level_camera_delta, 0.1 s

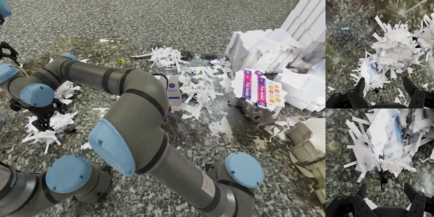R -508 646 365, 0 100 0, 17 0 98, 88. L -685 465 521, 0 100 -1, 48 1 88, 88. Camera 744, 0 82 57, 100 0 0

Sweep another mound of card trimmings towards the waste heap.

R510499540500498500500 L500500500500500500500
